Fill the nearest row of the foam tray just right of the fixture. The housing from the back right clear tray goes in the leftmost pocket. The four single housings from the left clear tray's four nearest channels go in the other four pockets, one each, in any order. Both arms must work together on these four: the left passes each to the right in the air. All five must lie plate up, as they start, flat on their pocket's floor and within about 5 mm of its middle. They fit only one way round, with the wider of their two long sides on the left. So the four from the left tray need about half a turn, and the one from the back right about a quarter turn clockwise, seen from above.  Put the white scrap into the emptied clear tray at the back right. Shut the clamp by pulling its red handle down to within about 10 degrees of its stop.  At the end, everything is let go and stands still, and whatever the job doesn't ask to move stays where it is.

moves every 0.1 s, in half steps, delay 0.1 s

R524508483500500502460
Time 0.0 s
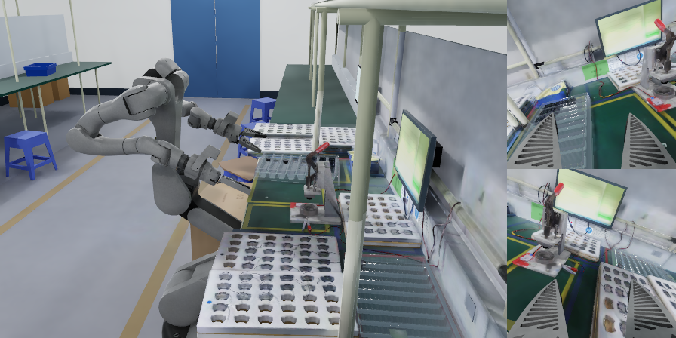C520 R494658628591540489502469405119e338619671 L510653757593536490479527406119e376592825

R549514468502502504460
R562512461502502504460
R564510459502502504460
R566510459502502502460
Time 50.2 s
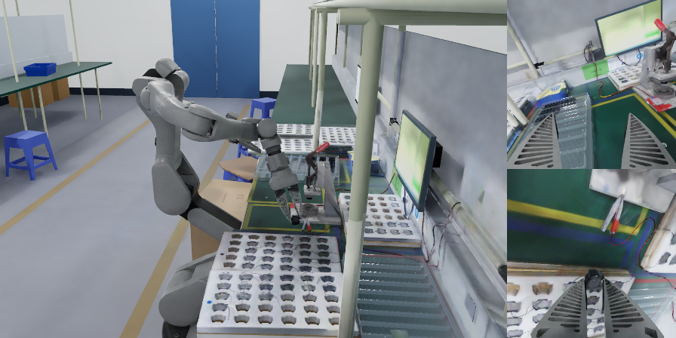C520 R534681615530590469596473512029e450594587 L510653757593536490479527406119e376592825

R450508536506502501500e500482496
R453526531e506486501
R473526533
R477528527
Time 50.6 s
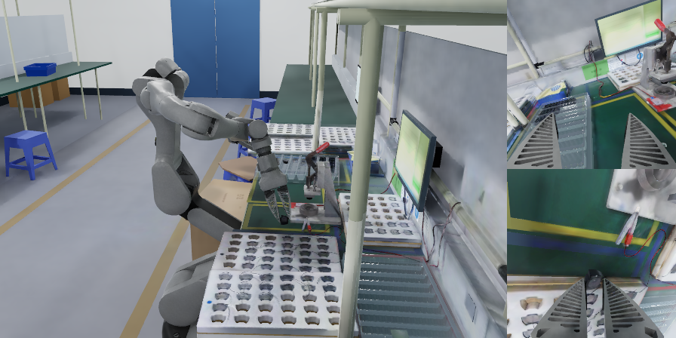C520 R524685622528592471596473509029e450593587 L510653757593536490479527406119e376592825

R476540523
R476550521
R480540516e509506509
R487530511e507504505
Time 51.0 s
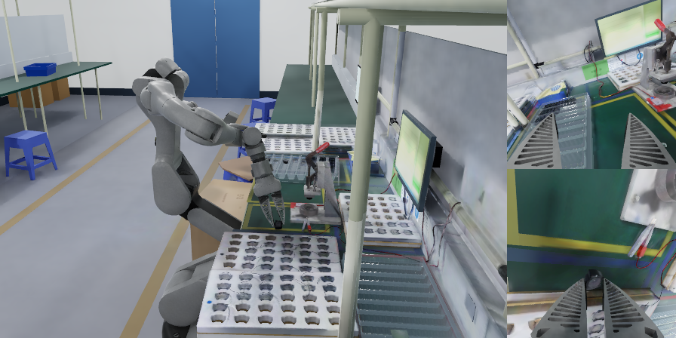C520 R519693626528592471596474509029e451598589 L510653757593536490479527406119e376592825

R499520510
R492526505
R486530502
R498514500
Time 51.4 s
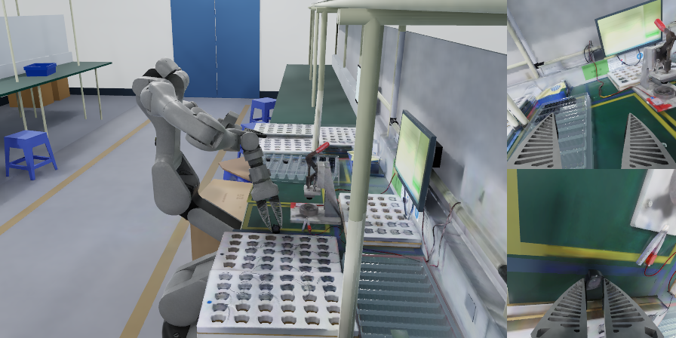C520 R518698628528592472596473510029e451602590 L510653757593536490479527406119e376592825

R500504500
hold
R504498500
R504498500502500498514
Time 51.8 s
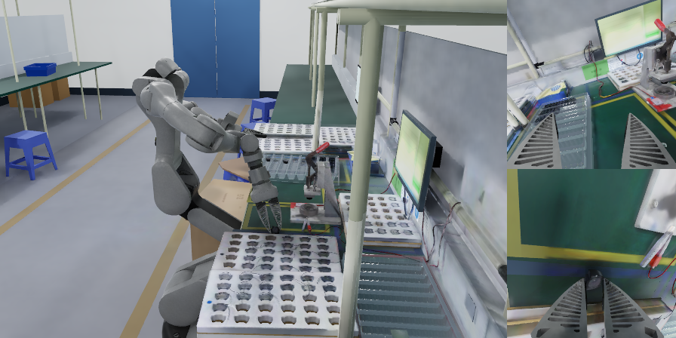C520 R517699628528592472596474510029e451603590 L510653757593536490479527406119e376592825

R504498500502500498514
R500500500500500500508
hold
hold
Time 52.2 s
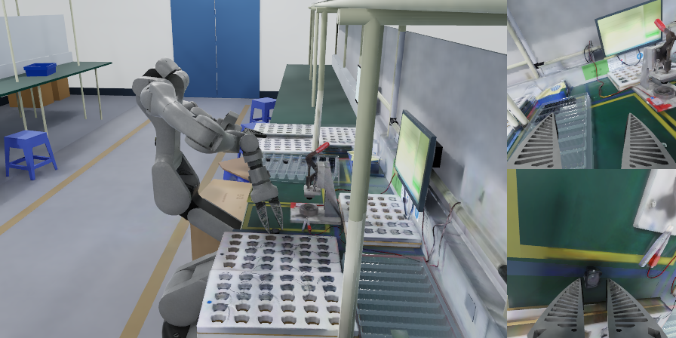C520 R518699628528592472596473509041e450603589 L510653757593536490479527406119e376592825

hold
R500492498515502504500
R500482500527502509500
R489492493532502513510e435480459
R487498493532502513510e442476464
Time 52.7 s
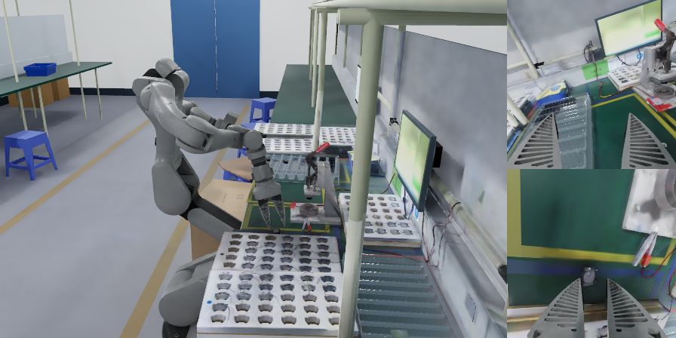C520 R518697629524596484597476505043e444602586 L510653757593536490479527406119e376592825

R505486491531504509505
R499494492531504509500
R497498494531504511500
R497496494531504511500
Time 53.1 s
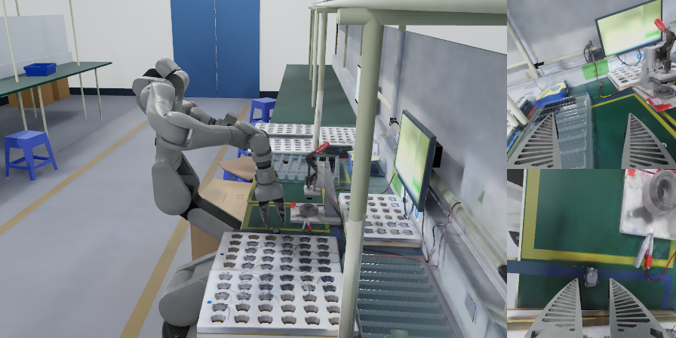C520 R518695629517598506599483499049e434599580 L510653757593536490479527406119e376592825

R502494496533504510500
R502494496533504510500
R502494496533502510500
R500494498533502510500
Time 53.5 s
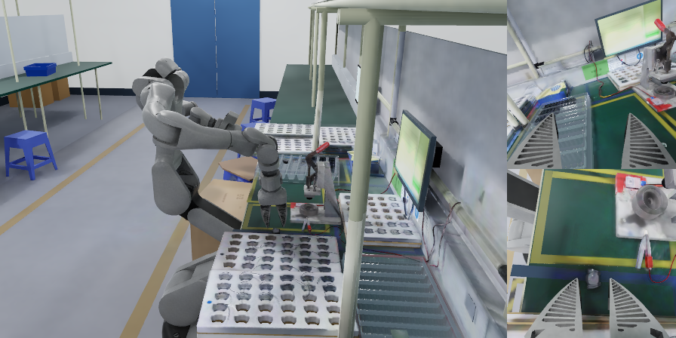C520 R517694628510595529599492493049e429598579 L510653757593536490479527406119e376592825

R500494500533504508500
R502492502533504508500
R502496500519500506500
hold
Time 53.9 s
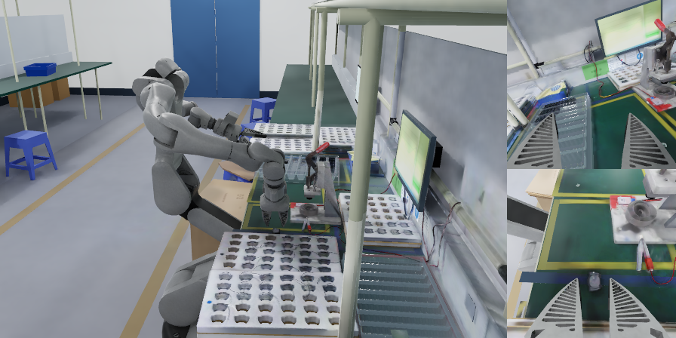C520 R517693628505587549600500490049e430599579 L510653757593536490479527406119e376592825

R501496508
R501496506
R501496506
R498498504
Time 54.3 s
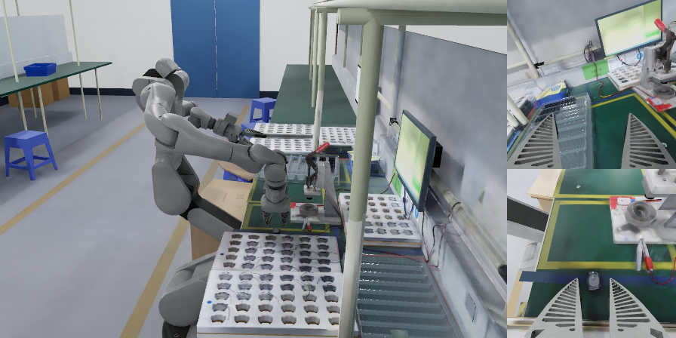C520 R518693628504587550600501491049e431600580 L510653757593536490479527406119e376592825

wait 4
R500514504
R503530506500496500500
R502534504
R500532500
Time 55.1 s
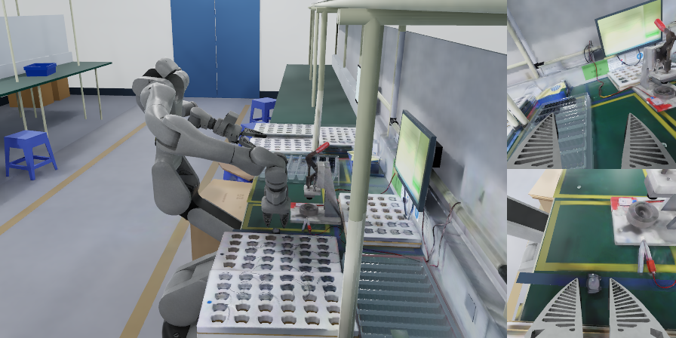C520 R518695629503586551600501492049e432601580 L510653757593536490479527406119e376592825

R500526498
R498524496
R498516496
R500510496
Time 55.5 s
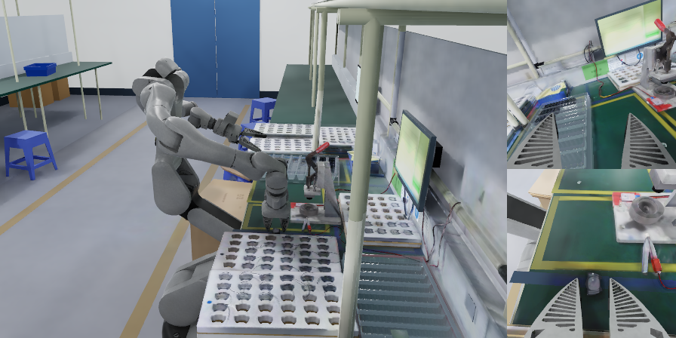C520 R518699630503586551600501493049e433603581 L510653757593536490479527406119e376592825

R500506496498498500495
R499506494498498500495
R499506494498500500494
R499506494498500500494
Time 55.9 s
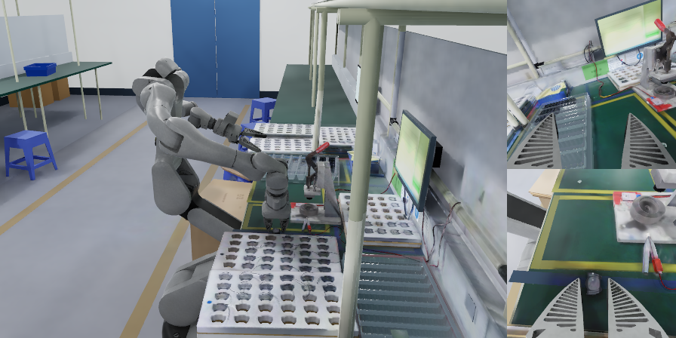C520 R518700630503586551600501493043e433603581 L510653757593536490479527406119e376592825

R500504496498500500494
R500502498500500500494
R500500498500500500494
R500500500500500500494
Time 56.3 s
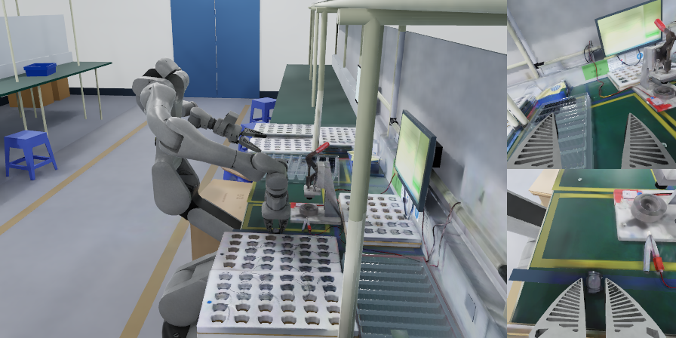C520 R518700629503587550600501493033e433603581 L510653757593536490479527406119e376592825

R500500500500500500494
R500500500500500500494
R500500500500500500494
R500500500500500500494
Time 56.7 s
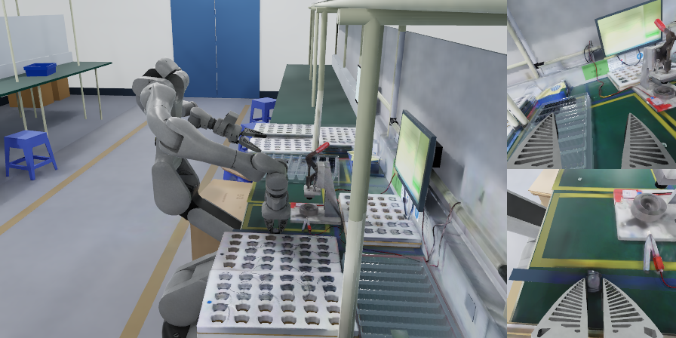C520 R518700629503587550600501493026e433603581 L510653757593536490479527406119e376592825

R500500500500500500495
R500500500500500500507
R500474500
R500450500
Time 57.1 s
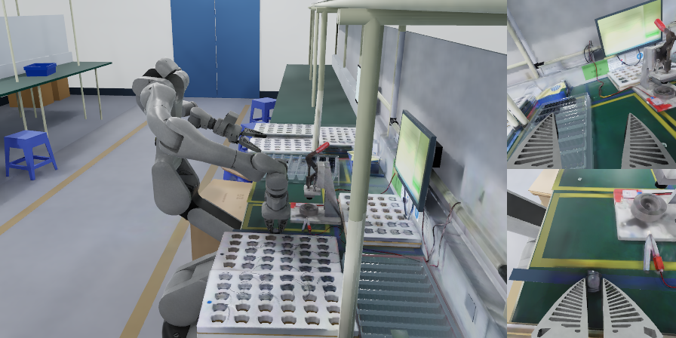C520 R517700629502587550600501494025e433603581 L510653757593536490479527406119e376592825

R504434500
R506432499
R506458499
R504484500
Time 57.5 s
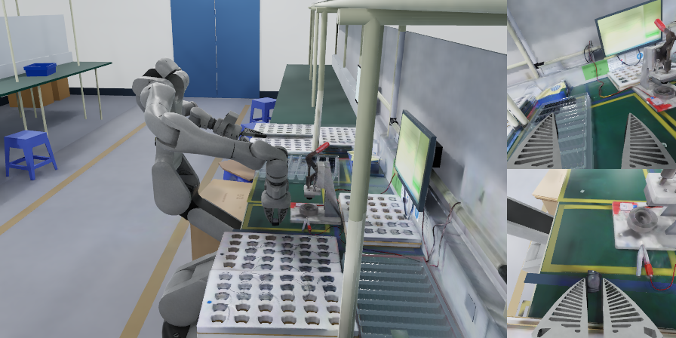C520 R517689629502587550600501494025e432599580 L510653757593536490479527406119e376592825

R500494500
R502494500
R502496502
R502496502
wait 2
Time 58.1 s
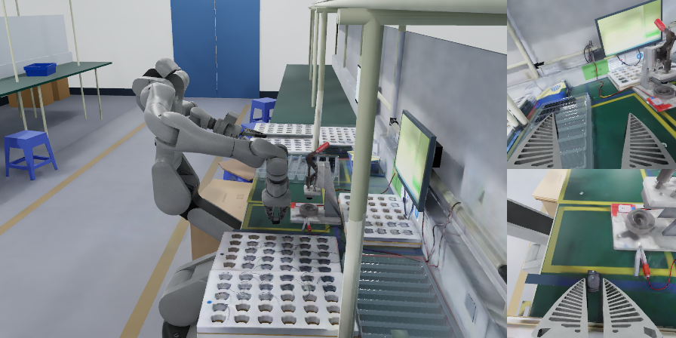C520 R518688629503587550600501494025e432599580 L510653757593536490479527406119e376592825

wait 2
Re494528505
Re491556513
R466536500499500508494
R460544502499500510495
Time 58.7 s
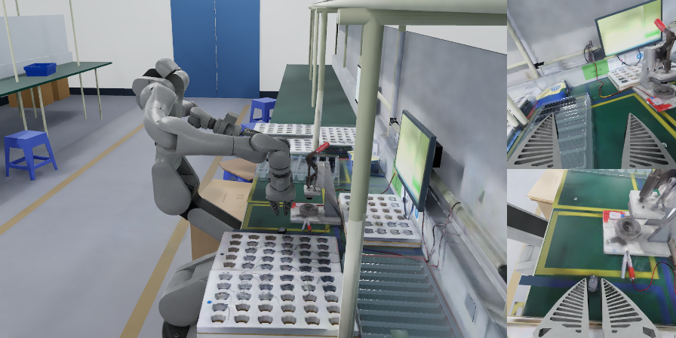C520 R522684629506586550600497493020e432603580 L510653757593536490479527406119e376592825

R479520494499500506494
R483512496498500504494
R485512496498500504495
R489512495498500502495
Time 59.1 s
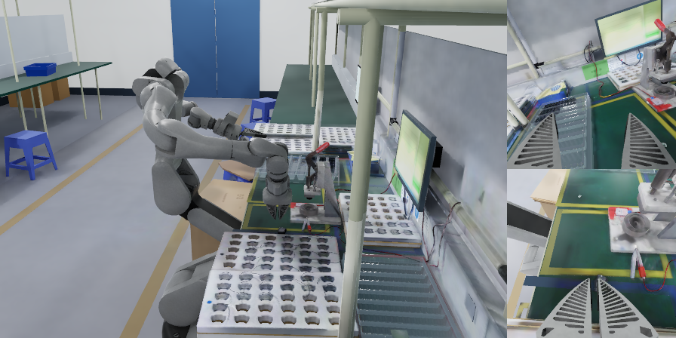C520 R519686630504586550600500493009e431605581 L510653757593536490479527406119e376592825

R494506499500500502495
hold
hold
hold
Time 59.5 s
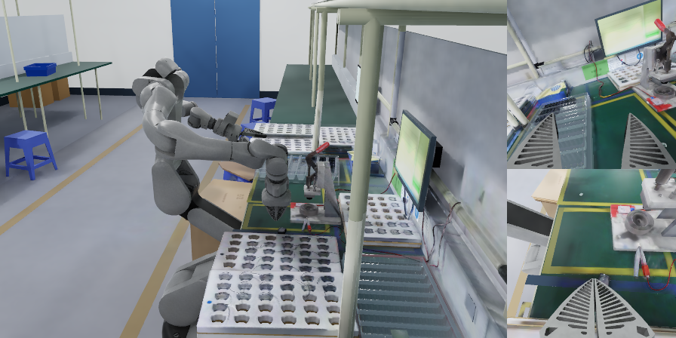C520 R518688629503586550600501493000e430605581 L510653757593536490479527406119e376592825

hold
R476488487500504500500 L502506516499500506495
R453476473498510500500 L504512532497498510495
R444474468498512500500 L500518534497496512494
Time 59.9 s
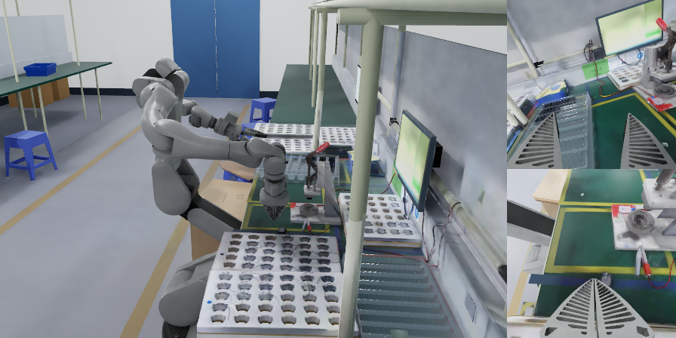C520 R515686628504587550600501491000e427604580 L511653759592538490479526406115e374591825

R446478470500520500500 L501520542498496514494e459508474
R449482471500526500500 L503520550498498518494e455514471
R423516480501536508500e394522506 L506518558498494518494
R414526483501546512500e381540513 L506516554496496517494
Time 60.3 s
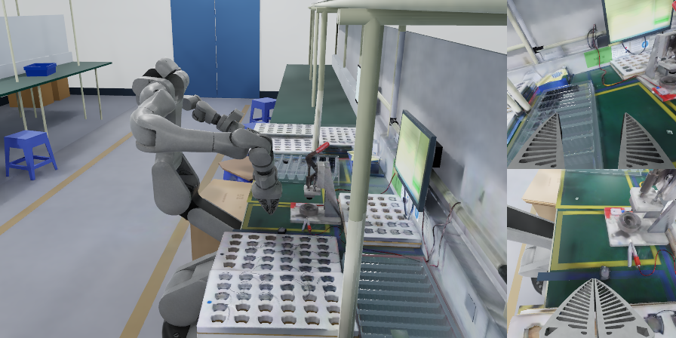C520 R512678623513586549598496482000e416601577 L511658768587549491478522405105e368591821

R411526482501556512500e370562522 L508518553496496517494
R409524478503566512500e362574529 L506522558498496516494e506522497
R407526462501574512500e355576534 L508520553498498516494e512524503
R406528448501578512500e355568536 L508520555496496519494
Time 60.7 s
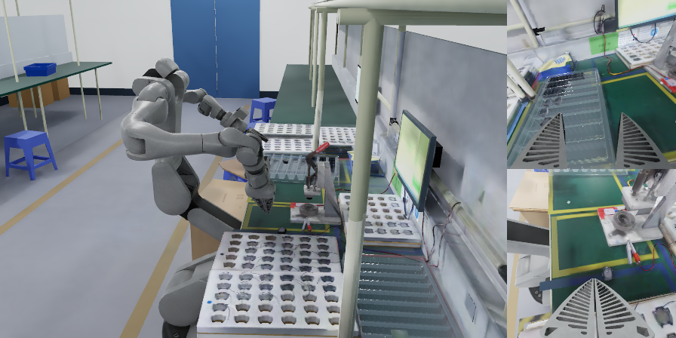C520 R509678625520586547594496467000e407607579 L512661779580559491478517404094e368593821

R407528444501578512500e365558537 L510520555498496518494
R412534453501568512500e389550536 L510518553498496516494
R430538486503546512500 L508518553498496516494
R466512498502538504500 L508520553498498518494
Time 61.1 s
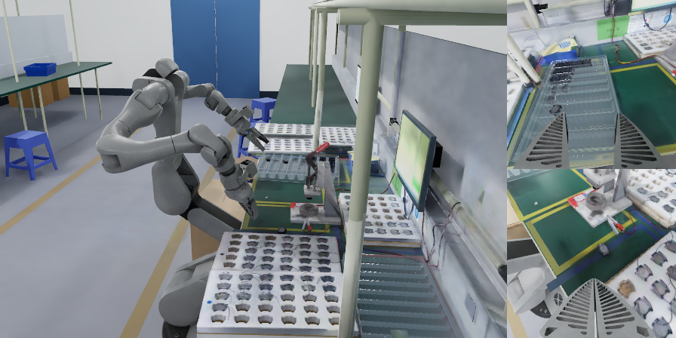C520 R497680616536587535570499429000e387618585 L513666791573568492479511403083e374593824

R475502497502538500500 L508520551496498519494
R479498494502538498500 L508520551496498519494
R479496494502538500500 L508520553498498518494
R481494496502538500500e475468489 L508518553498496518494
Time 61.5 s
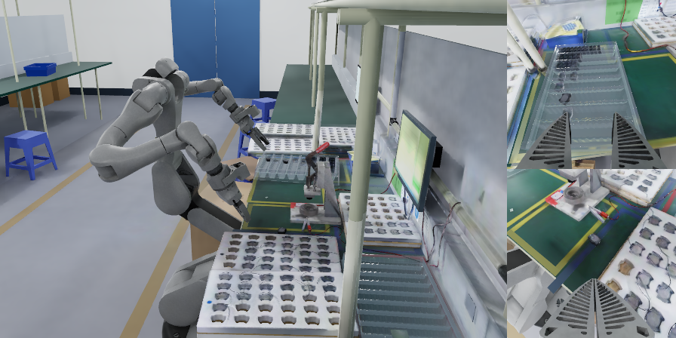C520 R492681614543587524549500413000e382626591 L514670802563577492480506402073e382590829

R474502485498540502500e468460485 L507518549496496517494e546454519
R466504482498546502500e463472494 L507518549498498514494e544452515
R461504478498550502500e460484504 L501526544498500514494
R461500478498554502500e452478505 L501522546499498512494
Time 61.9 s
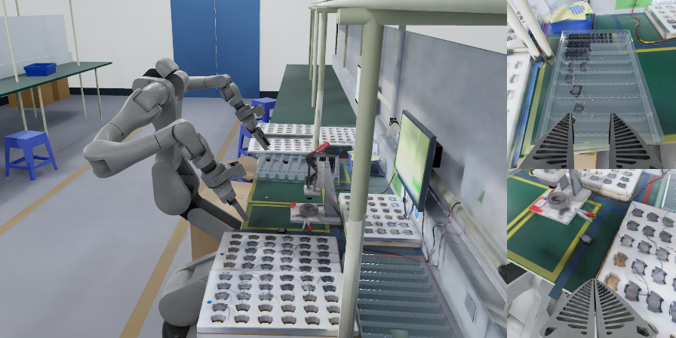C520 R490681613548586516531500405000e377622590 L516674812554583491481502402063e391583832

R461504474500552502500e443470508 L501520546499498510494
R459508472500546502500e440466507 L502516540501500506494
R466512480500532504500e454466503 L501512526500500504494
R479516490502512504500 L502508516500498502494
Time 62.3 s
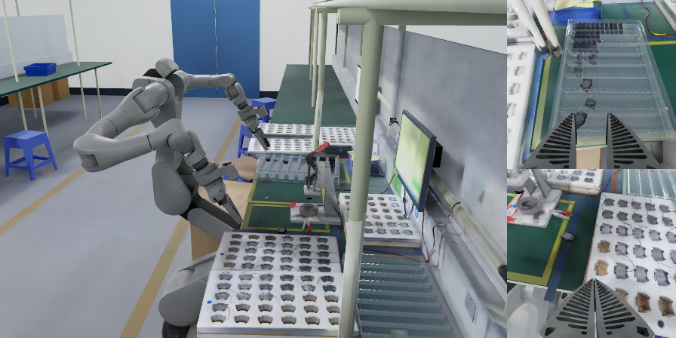C520 R484681609550586501503499400000e369618591 L516677820549586491482500402052e396580833

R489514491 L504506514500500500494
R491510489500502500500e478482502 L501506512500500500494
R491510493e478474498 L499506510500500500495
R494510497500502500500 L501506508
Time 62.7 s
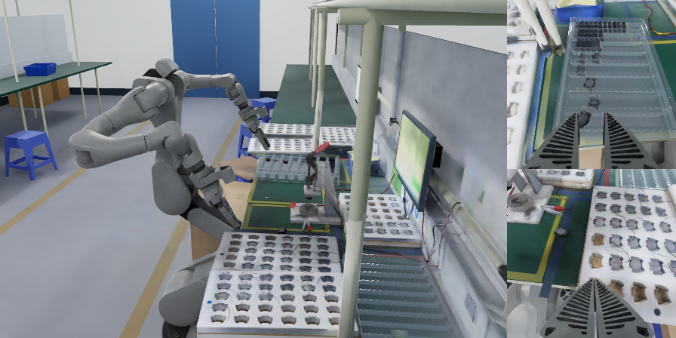C520 R481684606550587500500500400000e365615592 L517678822549587491482499402042e397580833

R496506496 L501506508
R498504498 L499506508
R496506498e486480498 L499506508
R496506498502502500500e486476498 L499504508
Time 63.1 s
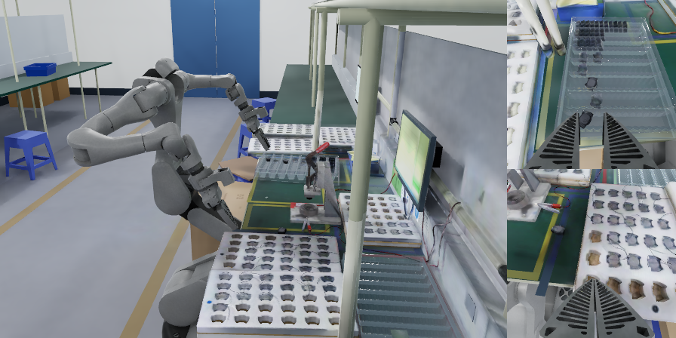C520 R480685605550587499499499400000e363613592 L517679823549586490482499402041e397580833

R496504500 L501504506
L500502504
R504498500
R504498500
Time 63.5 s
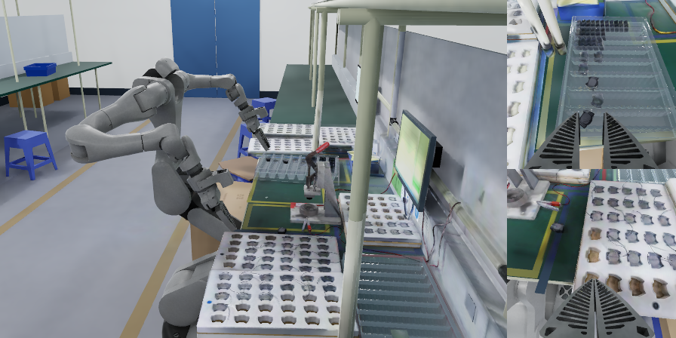C520 R479686605549587499498500400000e362611592 L517679823549587490482499402041e397580833

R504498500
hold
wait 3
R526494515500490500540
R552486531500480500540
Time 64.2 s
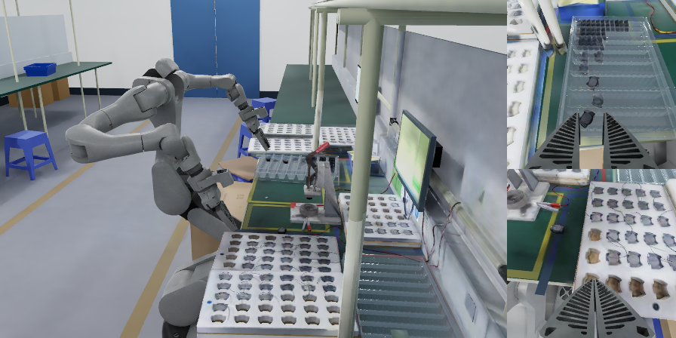C520 R481686605550587499499500400008e363611591 L517679824549587491482500402041e397580833

R563484539500476500532
R561486540500474500512
R561486540500474502505
R556486532498476500500
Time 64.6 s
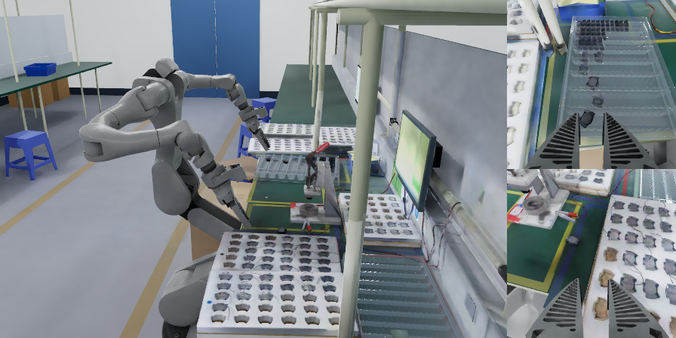C520 R493683612550586508515501401046e376608584 L517679824549587491482500402041e397580833

R552490531498470500500
R552496531498466500500
R541504524498464502500
R532508519500464500500
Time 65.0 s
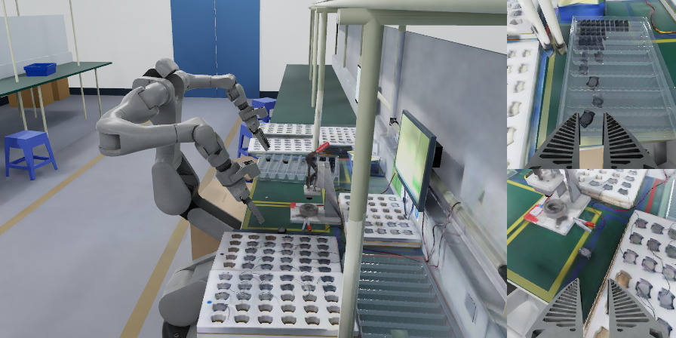C520 R503682618546587518536500407047e390602579 L517679824549587491482500402041e397580833

R526512515500464500500
R522512518500464502500
R522514518500464502500
R522516516500464500500e542508497
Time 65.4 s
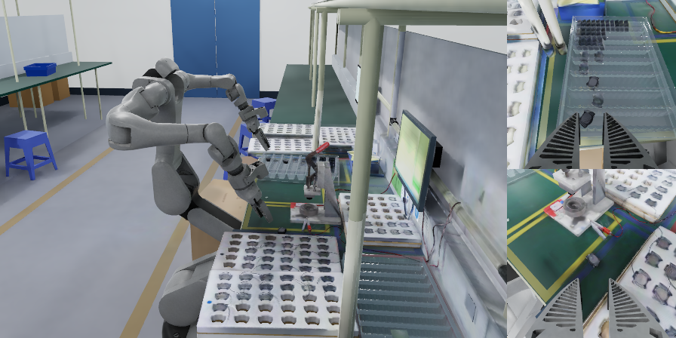C520 R508684622539587530559501419047e397599578 L517679824549587491482500402041e397580833

R536502514500464496500
R560478512501462492500
R570470510501458490500e566532499
R572472510499456490500e572558510
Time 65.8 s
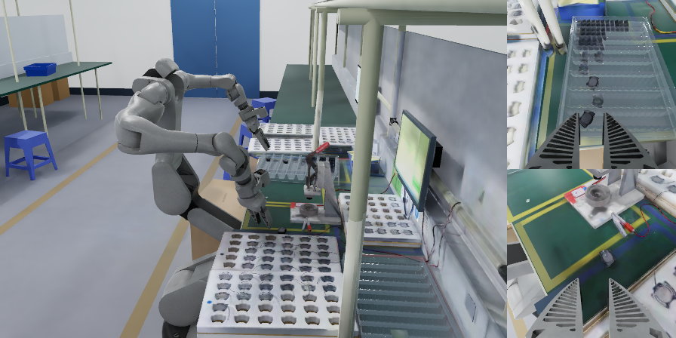C520 R507692625528588538576504435047e405603578 L517679824549587491482500402040e397580833

R572474516501452490500e579576521
R573474526501450490500e588574531
R570472529503458490500e582552529
R555474522505470491500
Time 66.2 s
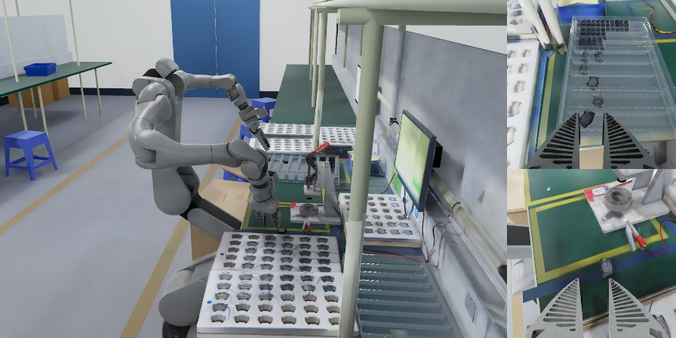C520 R515693627517588545592502460047e416614581 L517679824549587491482500402040e397580833

R536486512502478496500
R521494508502488498500
R517494508502490498500
R511502505500488500500e522488500
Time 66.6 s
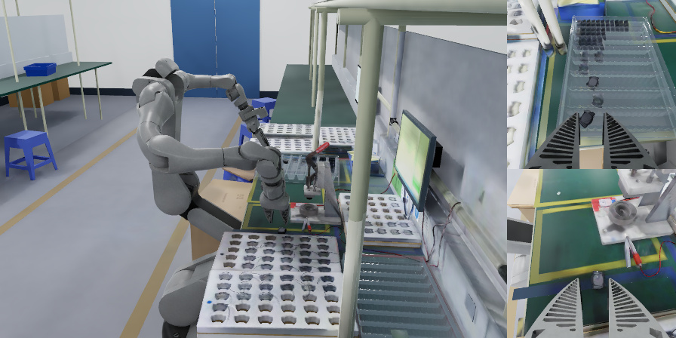C520 R520691629512587548597501474047e425618585 L517679824549587491482500402040e397580833

R513500509500488498500e524484497
R526484499499490494500
R516494502502490498500
R513500505502488500500
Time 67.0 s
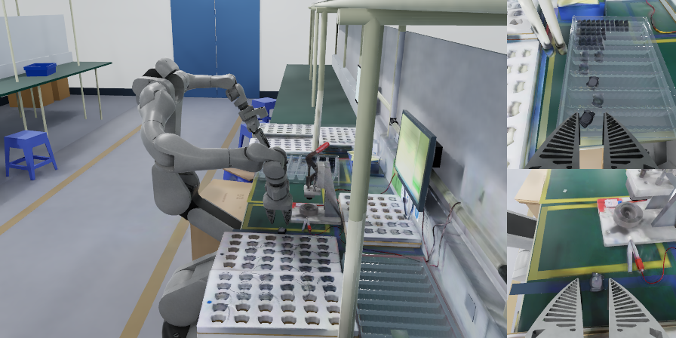C520 R522692630508587549598500482047e429617585 L517679824549587491482500402040e397580833

R509500505500494500500e518488500
R506498503e505484493
R512488497
R504494500
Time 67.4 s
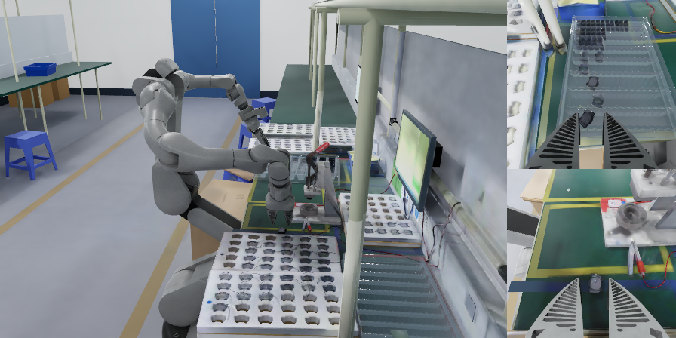C520 R523692630506587549599501486047e432616586 L517679824549587491482500402040e397580833

hold
hold
hold
hold
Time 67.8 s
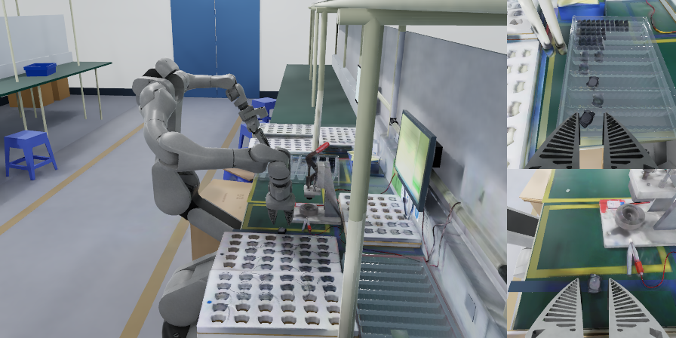C520 R523692630507587549599500486047e432616586 L517679824549587491482500402040e397580833

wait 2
R502518502500504500500
R502536502500508500500
R496542502500506502500
R494538503500504502500
R498530500e497492494
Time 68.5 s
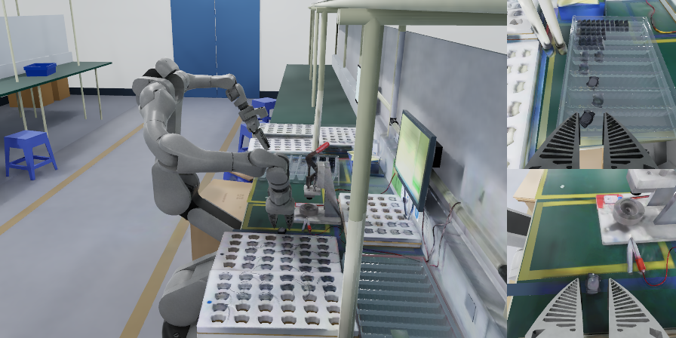C520 R524697631509587549598500482047e431617586 L517679824549587491482500402040e397580833

R496526498e501488494
R513496491
R506496495
hold
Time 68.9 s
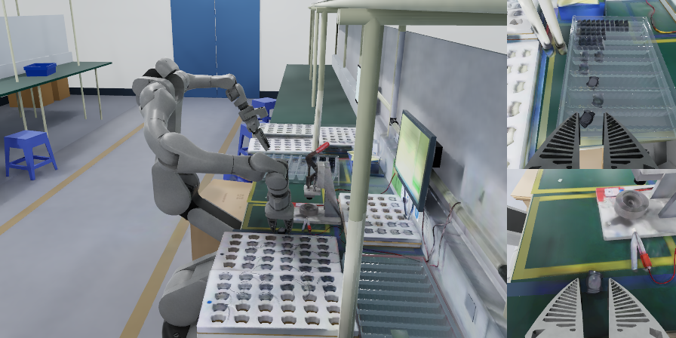C520 R523701631509587549598501481047e431616586 L517679824549587491482500402040e397580833

hold
R500500500500500500495
R500500500500500500495
R500500500500500500494
R500500500500500500494
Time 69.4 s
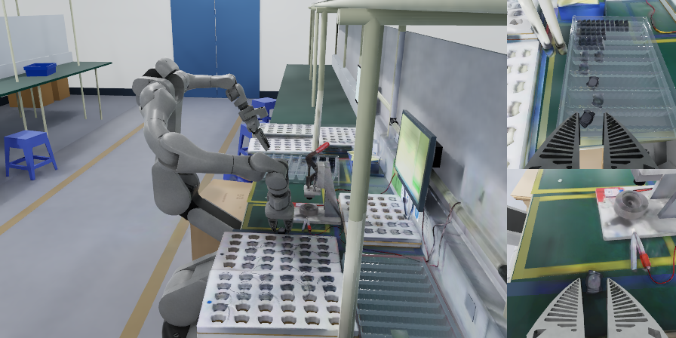C520 R523701631509587549598500481041e431616586 L517679824549587491482500402040e397580833

R500500500500500500494
R500500500500500500494
R500500500500500500494
R500500500500500500494
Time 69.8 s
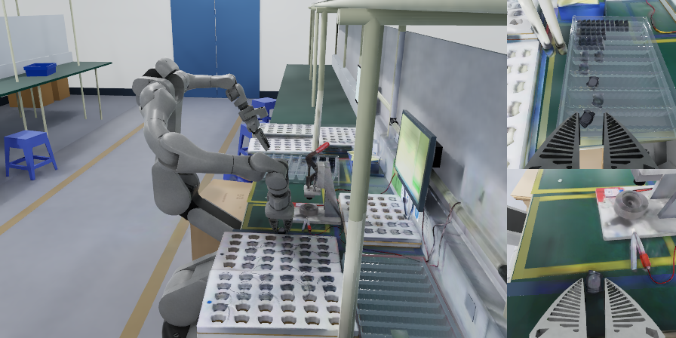C520 R523701631509587549598500481031e431616586 L517679824549587491482500402040e397580833

R500500500500500500494
R500500500500500500494
R500500500500500500495
R500500500500500500495
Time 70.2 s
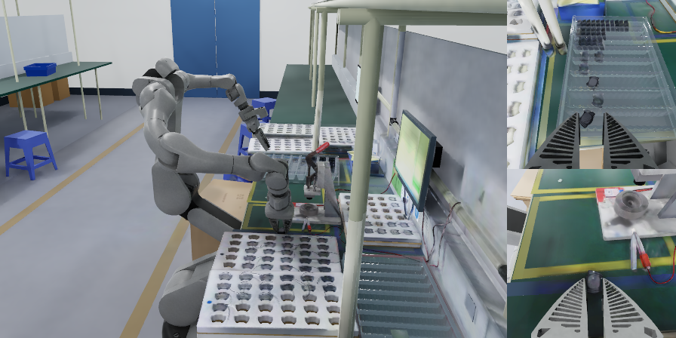C520 R523701631509587549598500481026e431616586 L517679824549587491482500402040e397580833

R500482500500500500507
R500462500
R502444500
R502438498
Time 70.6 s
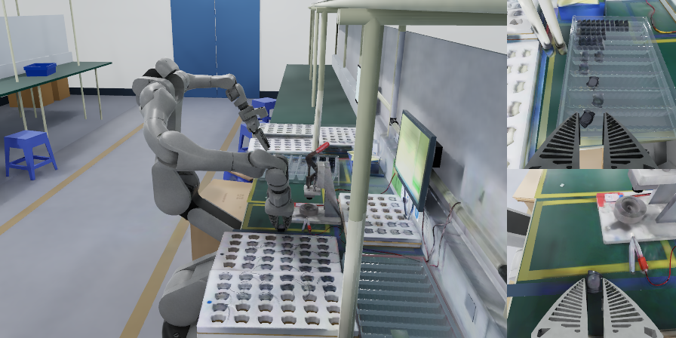C520 R523696631509587549598500482026e431614585 L517679824549587491482500402040e397580833

R502460498
R502486496e501484494
Re502488496
R508492497
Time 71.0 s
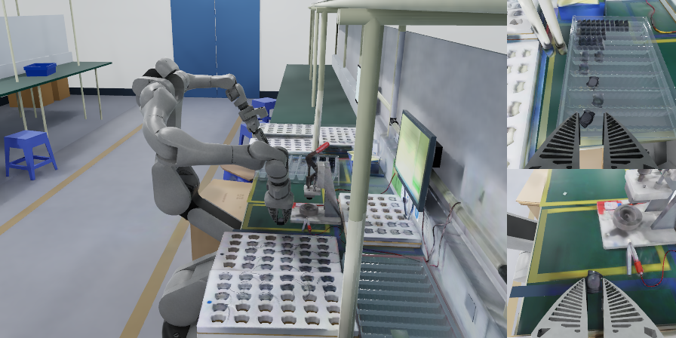C520 R523691631508587549598501481026e431611583 L517679824549587491482500402040e397580833

R504496502
hold
hold
hold
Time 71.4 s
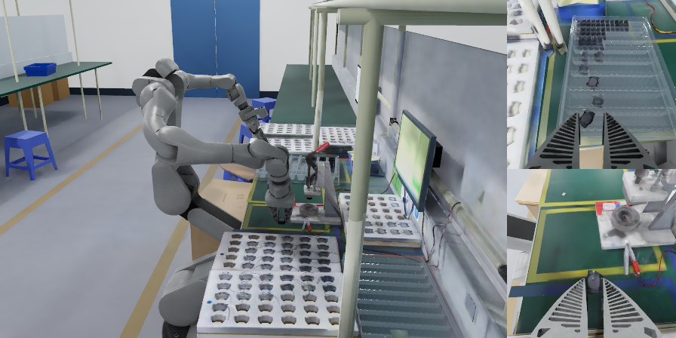C520 R523690631509587549598500481026e430610583 L517679824549587491482500402040e397580833

R497496494500516500500
R497492490500530500500
R488496481498536502500
R486498479498536502500
R485500477498536502500
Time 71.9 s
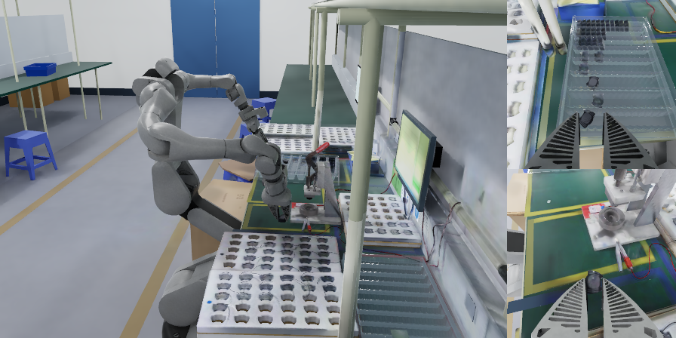C520 R524687630520586547593500462026e424606580 L517679824549587491482500402040e397580833

R486500479498538502500
R486498479496538504500
R483498478496536504500
R486496479498536502500
